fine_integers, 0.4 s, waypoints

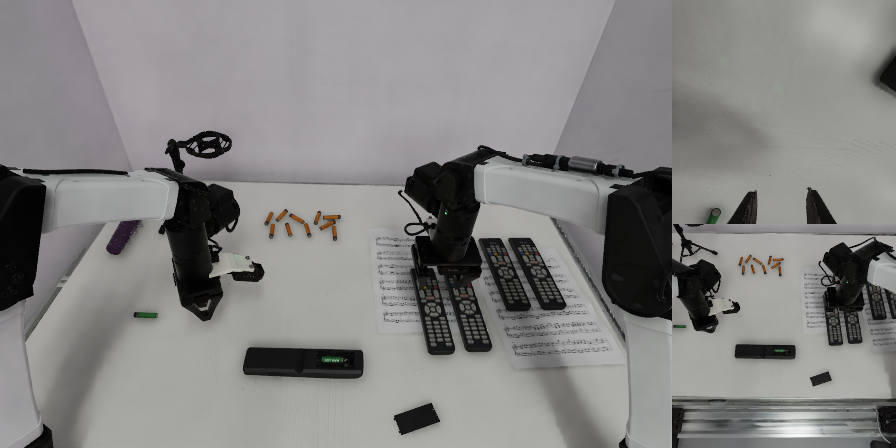R 336 -184 93, 4 -1 -100, -4 100 -1, 62. L 290 240 65, -7 2 -100, -91 -42 6, 32. Camera -176 7 670, 76 0 -65, 1 -100 2
33604,-18425,9283,-580,31030,-135,6177,29005,23972,6492,26254,-16801,-1140,3192

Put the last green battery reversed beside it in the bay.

33599,-18426,9267,-578,31024,-129,6154,31175,30665,7233,23427,-22035,-269,3200
